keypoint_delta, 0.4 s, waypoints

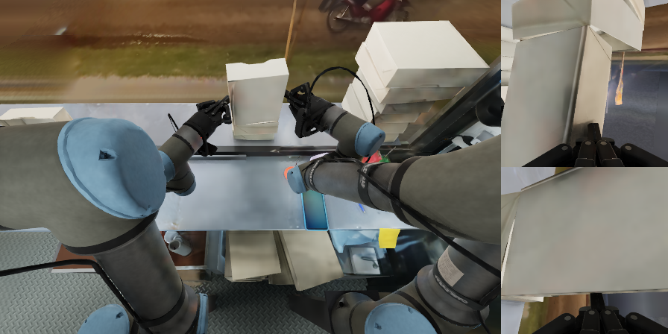R 110 483 550, -60 18 78, -3 -98 21, 0. L -80 485 523, 49 8 87, -87 7 49, 0. Camera 737, -1 87 49, 100 1 0

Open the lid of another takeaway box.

R497503494498498500499489500 L503503495498493502505494497
